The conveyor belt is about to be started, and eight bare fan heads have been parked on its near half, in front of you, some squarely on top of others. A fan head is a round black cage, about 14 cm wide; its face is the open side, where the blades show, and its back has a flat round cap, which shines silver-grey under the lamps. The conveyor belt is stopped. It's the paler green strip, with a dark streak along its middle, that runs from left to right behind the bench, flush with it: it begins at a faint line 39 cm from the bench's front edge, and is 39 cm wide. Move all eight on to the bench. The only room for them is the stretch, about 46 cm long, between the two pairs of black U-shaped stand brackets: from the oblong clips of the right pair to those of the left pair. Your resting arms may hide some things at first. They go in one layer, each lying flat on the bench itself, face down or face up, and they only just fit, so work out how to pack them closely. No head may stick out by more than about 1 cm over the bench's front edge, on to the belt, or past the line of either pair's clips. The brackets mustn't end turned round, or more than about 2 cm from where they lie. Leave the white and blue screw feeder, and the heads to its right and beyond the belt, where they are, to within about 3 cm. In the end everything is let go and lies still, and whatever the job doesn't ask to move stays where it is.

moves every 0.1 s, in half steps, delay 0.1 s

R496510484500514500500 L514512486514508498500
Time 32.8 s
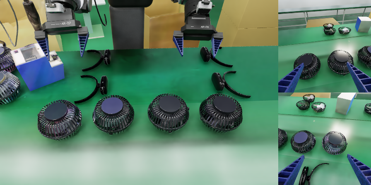C546 R440597381515558420402500481104e428592486 L550596384491526404401502510103e561590512

R491520466502528500500 L525522472528516495500
R499526456502532498494e515498470 L543522457532518491494
R497528450500532498494e503494464 L545526453532520491494e614458402
R493534448502530502493 L547530451532518489494e600446400
R495534448502532500500 L547532451532518489500
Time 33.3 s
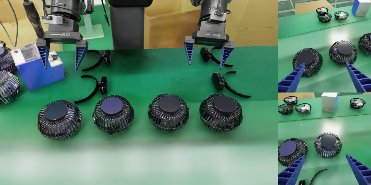C546 R436604370491559420401500511097e432592479 L558604375478553418404502527097e581583494

R497534448502530500495e511488448 L545532451530518491495
R495534450502524500500e491484446 L547532453526514492500
R489528454502520502500 L539530461520510492500
R493524464502516500500 L531526467516508494500
R497520472502512500500e485486464 L526522474514506496500
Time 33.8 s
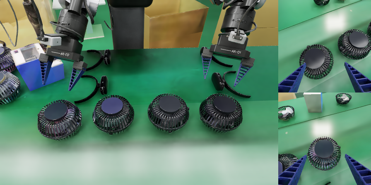C546 R435611359474560424405500532093e435589468 L568611365472570434408501540093e590572475

R496518478500510500500e471486467 L522518480510504496500
R496512480500506502500 L516514484508504498500
R498510484500506502500 L514512488508504498500
R496506486 L512508490506502498500
R500508490502504500500e470486477 L510508492504502498500
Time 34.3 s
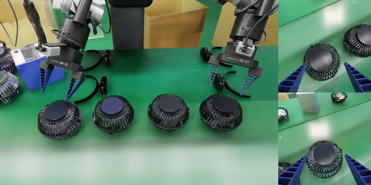C546 R433614354469560426408499539093e433586462 L572615361472575441410500543093e590568466

R500508492500506498500e462484473 L508508492504502498500
R496504490 L510506492504502498500
R502508492502502500500 L508506492504502498500
R498504492 L508506494
R500502496e482490486 L504502498
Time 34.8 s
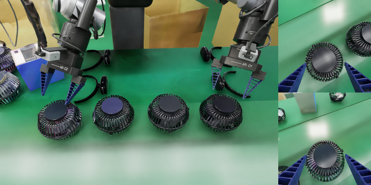C546 R433616352466560428409500542093e429584458 L574616359472577443411500545093e589566463

Re480492490
hold
hold
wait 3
R496516490 L496516490
R494532482 L494532480
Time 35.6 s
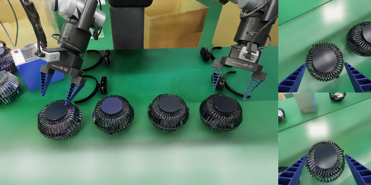C546 R433617351467560428409500542093e427582457 L574617358472577443411501545093e588566462

R496542488 L492542486
R498544496e486494494 L496544494
R502536500e482492492 L498534498
R496522498 L498524500
R502508498498500502467 L498512498502500500467
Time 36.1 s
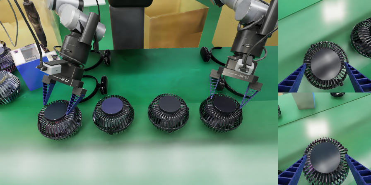C546 R432626350467561428409500542093e425581456 L573626356472577443411501545093e585567459

R500504500500500502467 L496508500502500500467
R502502500500500500480e488492492 L496502500500500500480
R502502500500500498488e484490490 L498500500500500500488
R502490500500498500488 L498490500500500502488
R504476500500500500488 L498478500500500502488
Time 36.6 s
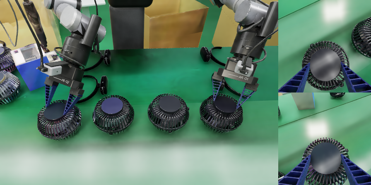C546 R432626350466560428409500542072e423580454 L573626356472578444411500545073e585567459

R500460500 L498460500
R500446496 L500446496
R498462496 L500462496
R500482496 L500484496
hold
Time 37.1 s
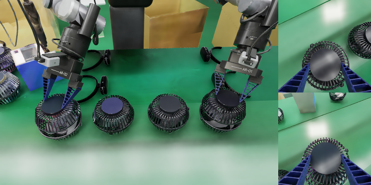C546 R433618350466560428410500543072e423579453 L573618357472578444411500545073e587565459

Re488494494
Re488494494
R498496498
hold
hold
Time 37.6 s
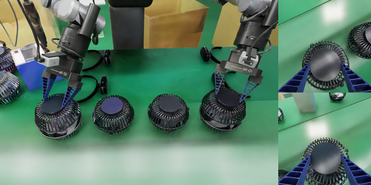C546 R432618350466560428410500543072e422579453 L573618356472578444411500545073e587565459

hold
hold
hold
hold
R502502522500486500490 L496502520
R507506546500472500490 L497506538
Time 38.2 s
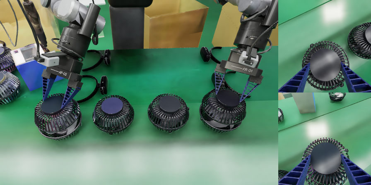C546 R433618351469560426408500539072e418579456 L572618358471578444411499545073e588566462

R511512566502466500490 L497508554
R523506568500464500490 L497506560
R529502567498462500490 L493506562
R531504567500462500490 L493506562
R533504567500464500490 L491506562
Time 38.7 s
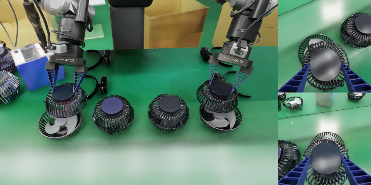C546 R438620367494560420400500508072e403580471 L571620372471578444411499545073e592570475

R537502563500464500490 L493506562
R539504565502464500490 L491506562500502498490
R539500563500464500490e459480547 L491504562
R539500563500466500490e463478545 L489504562
R537502563500468498490 L491504562
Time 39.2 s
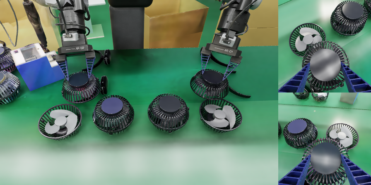C546 R448620383519560423403500476072e390575482 L568621388471578444411500545073e595573490

R537500561500466500490 L489504562
R539502565500466500490 L489504562
R539500563500468500490 L487504562
R539504565502468500490 L487504560
R539502563500470500490 L487504560
